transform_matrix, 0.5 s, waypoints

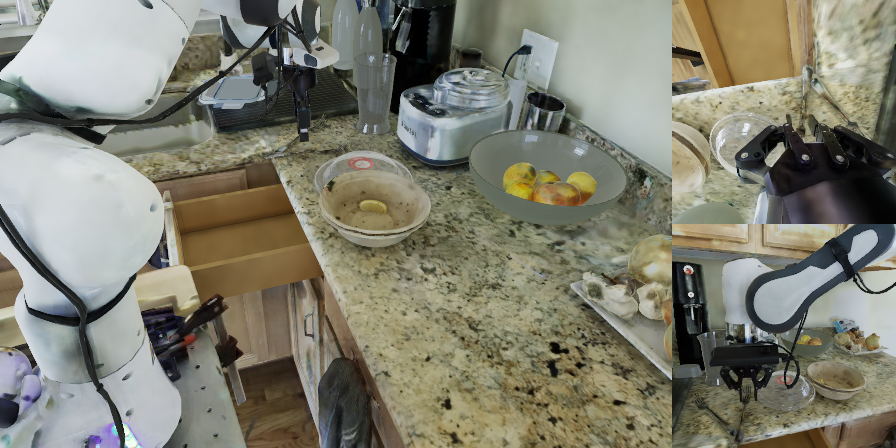R 454 566 66, 1 -4 -100, 26 97 -3, 35. Camera 90 -454 611, 32 73 -60, 92 -40 0
matrix: -0.966 0.257 0.007 0.454 0.257 0.966 -0.035 0.566 -0.015 -0.032 -0.999 0.066; gripper: 0.035

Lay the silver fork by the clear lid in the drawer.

matrix: -0.966 0.259 0.000 0.462 0.259 0.966 -0.001 0.581 0.000 -0.001 -1.000 0.011
